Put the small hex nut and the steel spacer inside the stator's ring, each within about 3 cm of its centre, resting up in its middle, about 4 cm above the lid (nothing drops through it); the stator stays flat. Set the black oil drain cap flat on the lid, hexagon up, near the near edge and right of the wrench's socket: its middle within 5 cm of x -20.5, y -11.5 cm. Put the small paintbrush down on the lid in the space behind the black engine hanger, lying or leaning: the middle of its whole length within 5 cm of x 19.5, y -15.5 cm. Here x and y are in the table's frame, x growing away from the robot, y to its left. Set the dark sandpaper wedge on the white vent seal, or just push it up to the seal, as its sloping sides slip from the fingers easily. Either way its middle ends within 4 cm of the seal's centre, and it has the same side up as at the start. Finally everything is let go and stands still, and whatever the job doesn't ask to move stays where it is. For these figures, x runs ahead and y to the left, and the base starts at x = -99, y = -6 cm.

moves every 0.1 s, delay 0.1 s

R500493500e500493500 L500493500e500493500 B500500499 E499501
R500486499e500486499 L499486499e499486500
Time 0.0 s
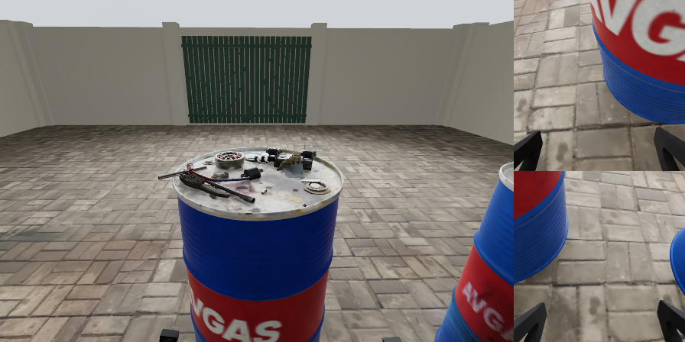C522 R591695360514563576598483496089e576660210 L439691366492560580599516498089e446660214 E500522

R500480499e500480499 L498480500e499480500
R499478499e500478499 L498478500e499478500
R499478499e500477499 L498477499e499477500
R500478499e500477499 L498477500e499477500
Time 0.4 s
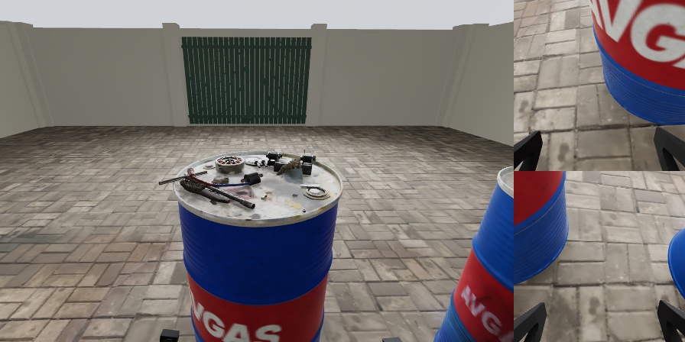C522 R595689365512563576599483498089e582655215 L443684368490560579599516500089e452654216 E500522

R500477499e501477499 L498477500e499477500
R500477499e500477499 L498477500e499477500
R500477499e500477499 L499477500e499477500
R500477499e500477499 L499477500e499477500
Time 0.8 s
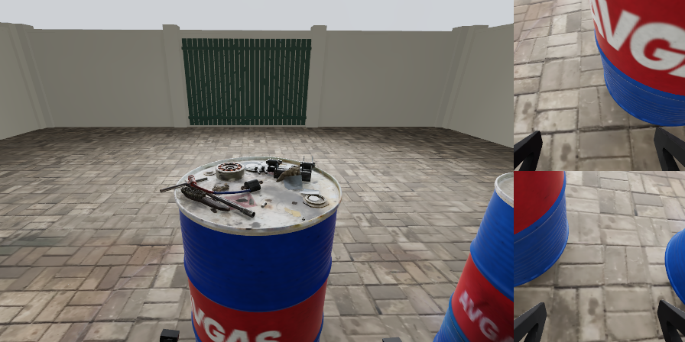C521 R593693369511563577599483500089e583659219 L441689369489560579599516501089e453659218 E500522

R500477499e500477499 L498477500e499477500
R500477499e500477499 L498477500e499477500
R500477499e500477499 L498476500e499477500
R500477499e500477499 L498476500e499477500
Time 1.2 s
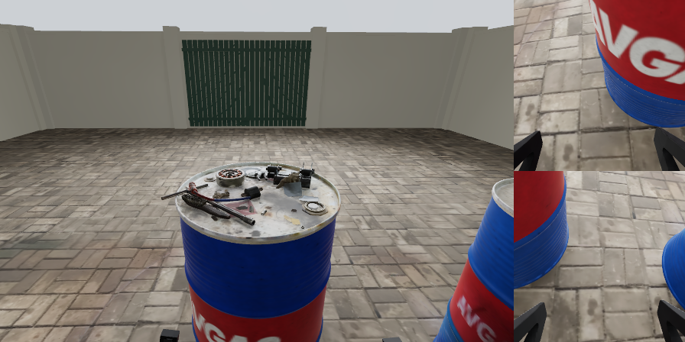C521 R591690362514563576598483496089e576656212 L439686367492560580599516498089e446656215 E500522

R500477499e501477499 L499477500e499477499
R499477500e500477500 L499477500e499477499
R500477500e500477500 L499477500e500477500
R500477500e500477500 L499477500e500477500
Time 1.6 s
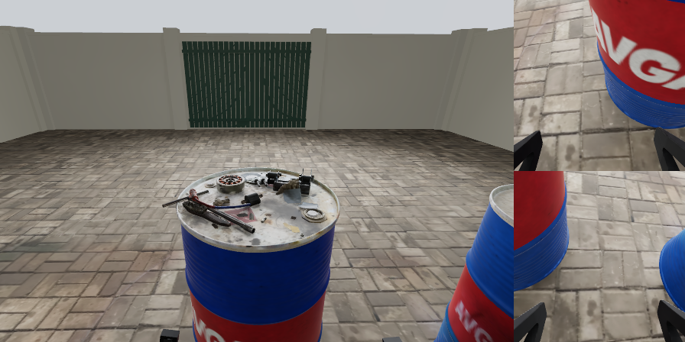C522 R593691362513563577599483498089e579657212 L441687365491560580599516499089e449657213 E500522

R500477500e500477500 L500477500e500477500
R500477500e500477500 L499477500e499477500
R500477500e500477500 L499476500e499477500
R501477500e500477500 L499477500e499477500
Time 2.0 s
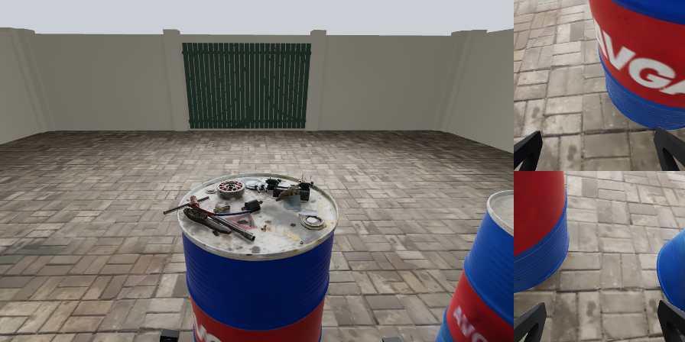C521 R592691366512563577599483499089e580657216 L440687367490560579599516501089e450657216 E500522

R500477500e500477500 L499477500e500477500
R500478499e500477499 L499477500e500477500
R500478499e500477499 L499477500e499477500
R500477500e500477500 L499477500e499477500
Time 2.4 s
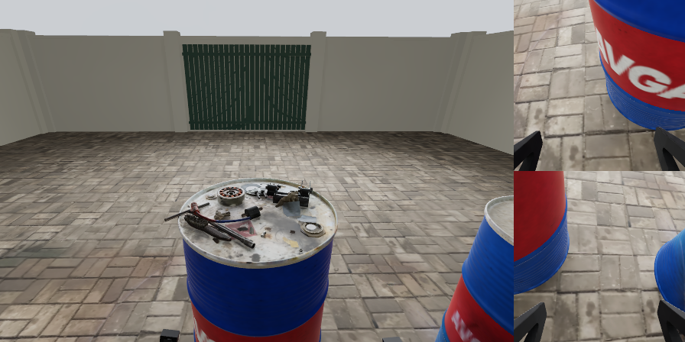C522 R594693362512563577599483499089e582659212 L442689364490560579599516501089e452659212 E500522

R500477500e500477500 L499477500e499477500
R500477500e500477500 L499477500e500477500
R500477500e500477500 L499476500e500477500
R500477500e500477500 L500477499e500477499
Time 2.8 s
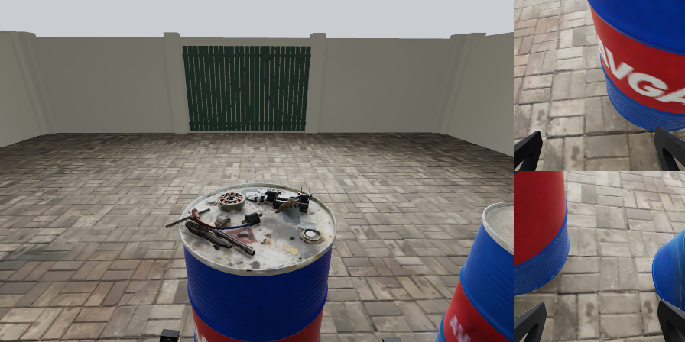C522 R589691366513563576599483497089e574657216 L437687370491560580599516499089e444657218 E500522

R500477500e500477500 L500477500e499477500
R500478500e500477500 L499477500e499477500
R500477500e500477500 L499477500e499477500
R500477500e500477500 L499477500e500477500
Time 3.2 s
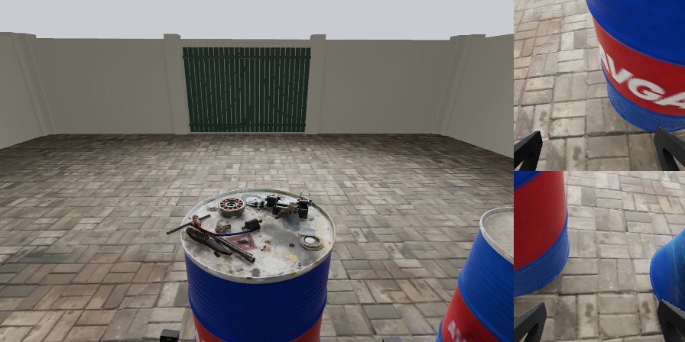C522 R593691362513563577599483498089e579657212 L441687365491560580599516499089e449657213 E500522

R500477500e500477500 L499477500e500477500
R500477500e500477500 L499477500e500477499
R500477500e500477500 L500476500e499477500
R500477500e500477500 L500477500e499477500
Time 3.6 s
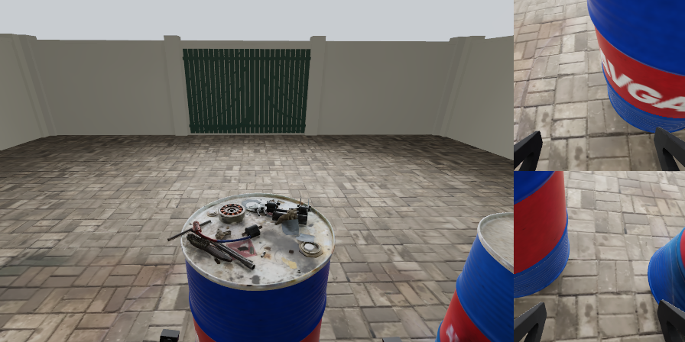C522 R593693363512563577599483498089e580659213 L441689365490560579599516500089e450659214 E500522

R500478500e500477500 L499477500e499477500
R500477500e500477500 L499477500e500477500
R500477500e500477500 L500476500e500477500
R500477500e500477500 L500476500e500477500
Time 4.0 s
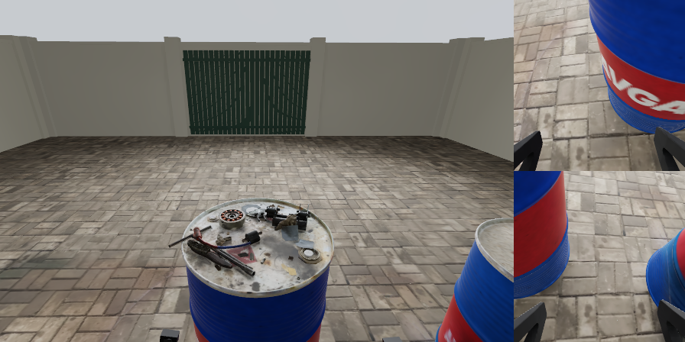C522 R592693359513563576599483497089e578660209 L440689363491560580599516499089e448660211 E500522

R500477500e500477500 L499477500e500477500
R500477500e500477500 L499477499e500477500
R500477500e500477500 L500477500e499477500
R500477500e500477500 L500477500e499477500
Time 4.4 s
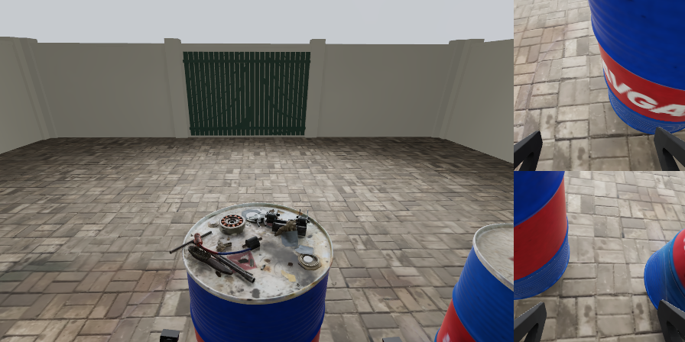C522 R591692364512563577599483499089e580658214 L439688365490560579599516501089e450658213 E500522

R500477500e500477500 L499477499e500477500
R500477500e500477500 L499477500e500477500
R500477500e500477500 L499477500e500477500
R500477500e500477500 L500477499e499477499
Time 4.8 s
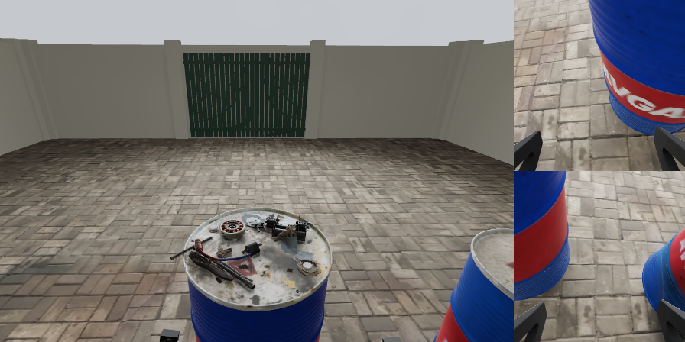C522 R592692362513563576599483498089e579658212 L440688365491560580599516500089e449658213 E500522

R499477500e500477500 L500477500e499477499
R500477500e500477500 L499477500e499477500
R500477500e500477500 L499477500e500477500
R500477500e500477500 L499477499e500477500
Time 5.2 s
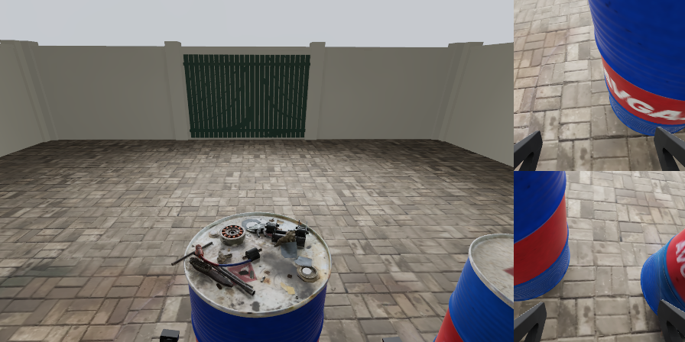C522 R591694365512563577599483498089e578660215 L439690367490560579599516500089e449660215 E500522

R500477500e500477500 L500477500e500477500
R500477500e500477500 L500477500e500477500
R500477500e500477500 L499477500e499477500
R500483500e500483500 L499483500e499483500
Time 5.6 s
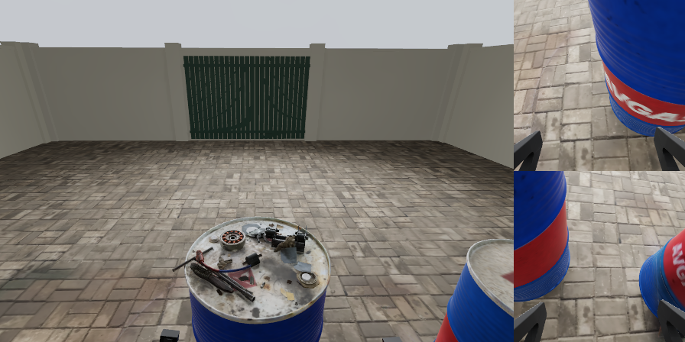C522 R590694362513563576599483497089e575661212 L438690366491560580599516499089e446661214 E500522

R500490500e500490500 L499490500e500490500
R500497499e500495500 L500496500e500495500
Re500496500 L500498499e500496500
Re500497500 L499498499e500497500
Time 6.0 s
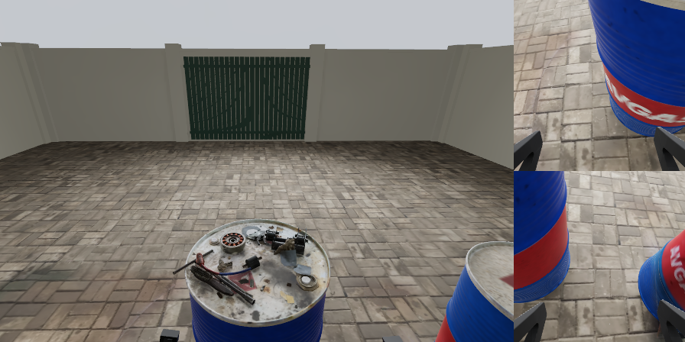C522 R591697358514563576598483496089e575664209 L439694364492560580599516498089e446664212 E500522

Re500497500 L499498500e500497500
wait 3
L500498500
hold
L500498500
hold
R500498501 L500498500
R500498500 L500498500
R500498500
R500497501
R500498501
R500498500
R500491500e500491500 L500491500e500491500
R500484500e500484500 L500484500e500484500
R500478500e500479500 L500479500e500479500
R500477500e500478500 L500477500e500478500
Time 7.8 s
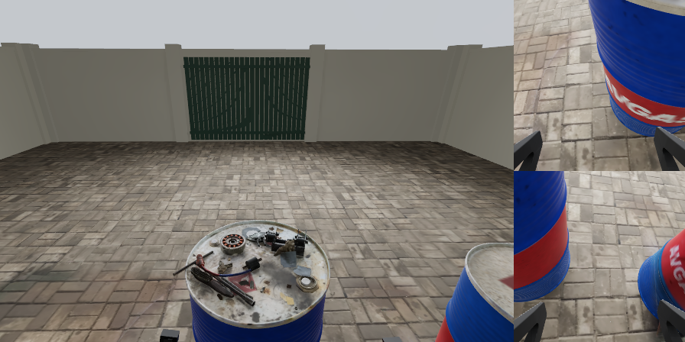C522 R591696358514563576598483496089e575662209 L439692364492560580599516498089e446662212 E500522

R500477501e500477500 L500477500e500477500
R500477501e500477500 L500477500e500477500
R500476500e500477500 L500477500e500477500
R500476500e500477500 L500478500e500477500
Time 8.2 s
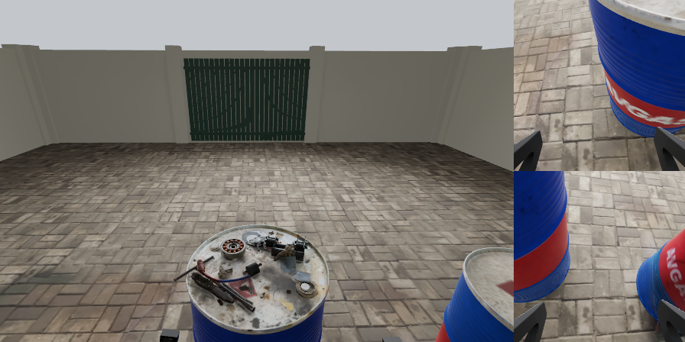C522 R596693363512563577599483498089e584659213 L444689365490560579599516500089e454659213 E500522

R500477500e500477500 L500478500e500477500
R500477500e500477500 L500478500e500477500
R500477500e500477500 L500478500e500477500
R500477500e500477500 L499477500e500477500
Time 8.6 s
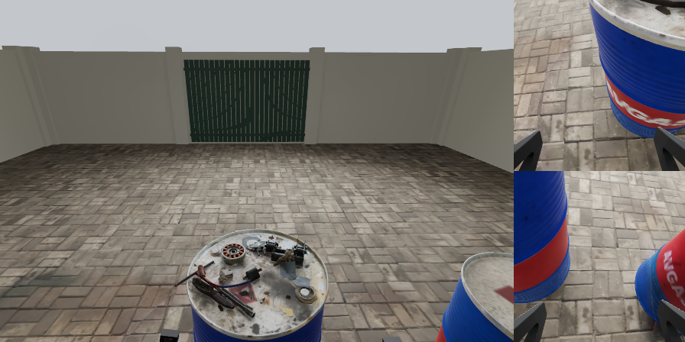C522 R593691361513563576599483498089e580657211 L442687365491560580599516499089e450657213 E500522

R500476500e500477500 L499477500e500477500
R500477500e500477500 L500477500e500477500
R500477500e500477500 L500477500e500477500
R500477500e500477500 L500477500e500477500
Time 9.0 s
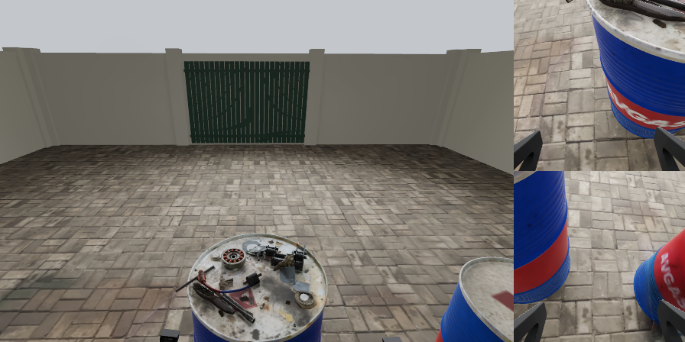C522 R592692362513563576599483497089e578658212 L440687366491560580599516499089e448658214 E500522

R500478500e500478500 L501479500e500478500
R501485500e500485500 L500486500e500485500
R500492500e500492500 L500492500e500492500
R500496500e500497500 L500497500e500497500
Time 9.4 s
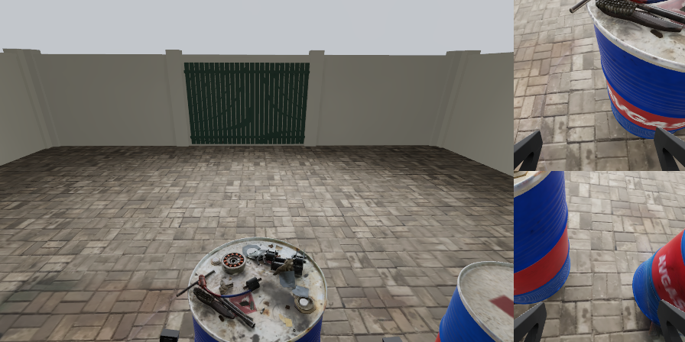C522 R592695364512563577599483498089e580662214 L440691367490560579599516500089e450662215 E500522

R500497500e500498500 Le500498500
R500498500e500498500 Le500498500
L500498500
hold
R500498500
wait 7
R500498500
hold
hold
E500704
E500704
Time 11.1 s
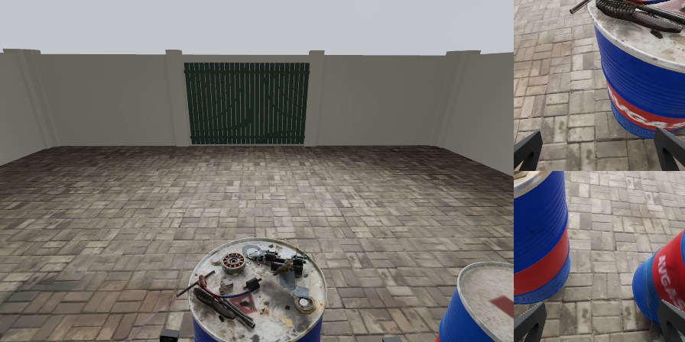C522 R592696364512563577599483498089e580662214 L440692367490560579599516500089e450662215 E500533

E500659
E500585
E500521
hold
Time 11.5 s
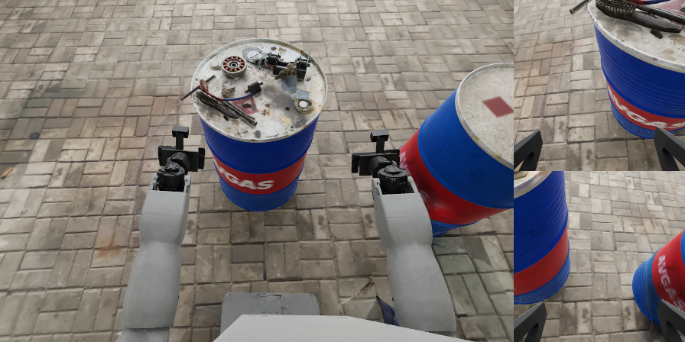C563 R591682359512563577599483498089e577649209 L439679362491560579599516500089e448649210 E500564

hold
L500498500 B505501500
B510502500
B514502500
R501498501 B518503500
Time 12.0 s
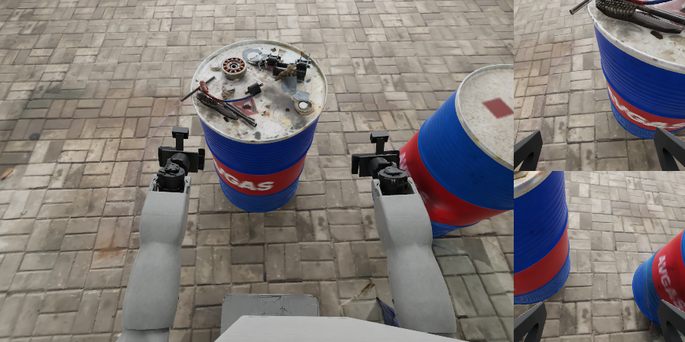C563 R591683360512563576599483498089e577649210 L439679363491560579599516500089e447649211 E500564

R500498501 B519504500
R500498501 B519504500
R500498500 B519504500
R500498500 B519504500
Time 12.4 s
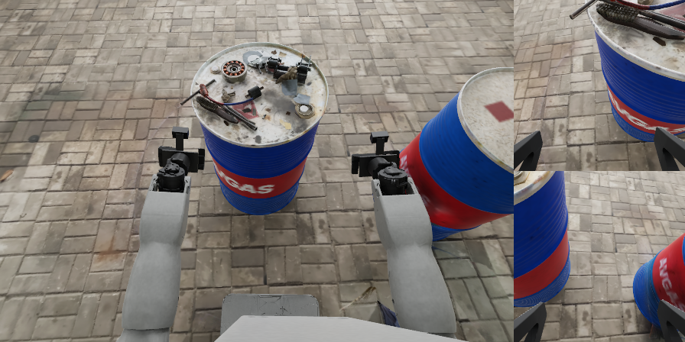C563 R595682361511563577599483499089e583649211 L443678362490560579599516501089e454649211 E500564

B519504500
R500498500 B520504500
R500498500 B520504500
B520504500
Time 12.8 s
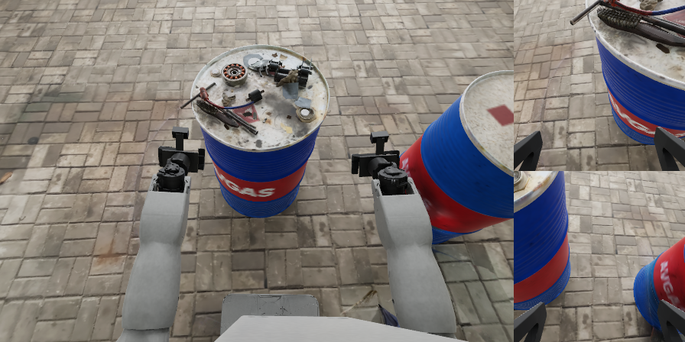C563 R592683358512563577599483498089e580650208 L440679361490560579599516500089e450650209 E500564

R500498500 B520504500
R500498500 B519504500
R500498500 B519504500
B519504500
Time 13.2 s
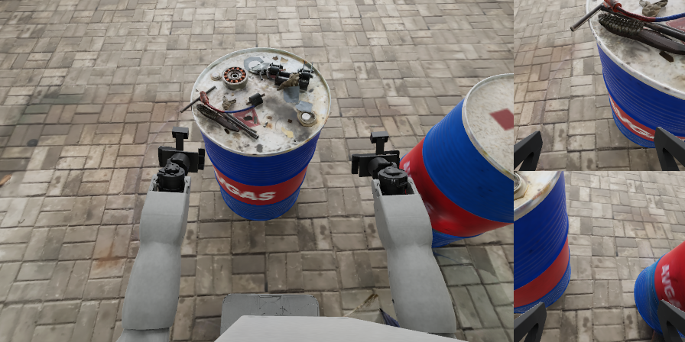C563 R593684360512563577599483498089e581650210 L441680362490560579599516500089e451650210 E500564

B519504500
R500498501 B519504500
B519504500
B519504500
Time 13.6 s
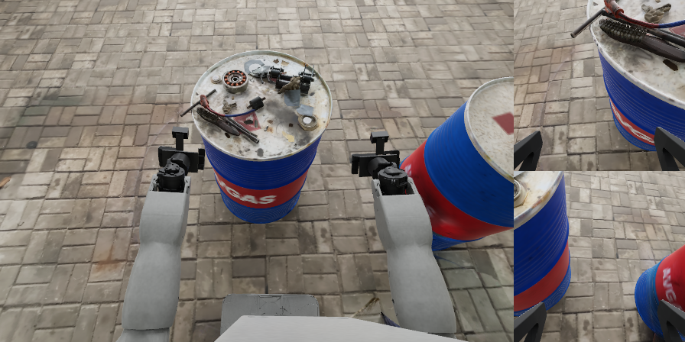C563 R591683358513563576599483497089e576650208 L439679362491560580599516499089e447650211 E500564

B520504500
B520504500
B520504500
B520505500
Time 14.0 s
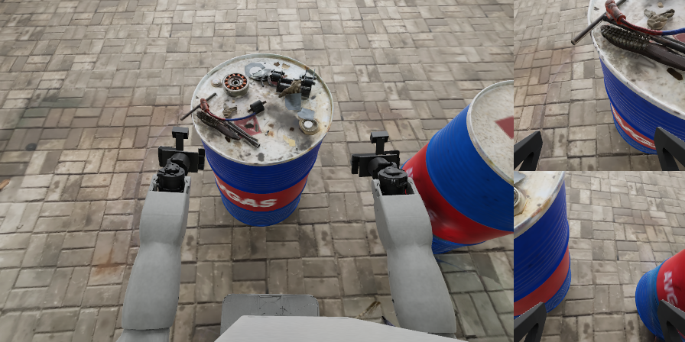C563 R591684359513563576599483497089e576650209 L439680364491560580599516499089e447650212 E500564

B519505500
B519505500
B519504500
R500498500 B519504500
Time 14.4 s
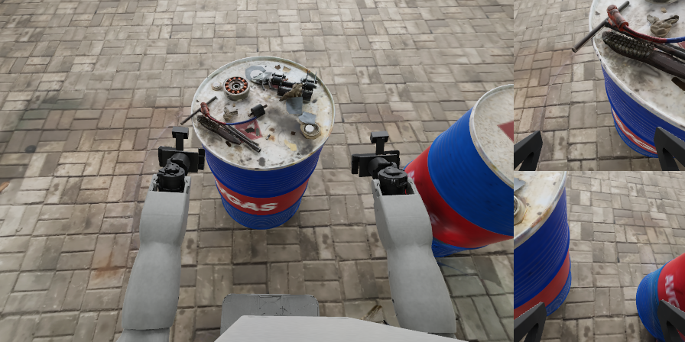C564 R591684356513563576599483497089e576651206 L440680362492560580599516498089e446651210 E500564

B519504500
B519504500
B519504500
B520504500
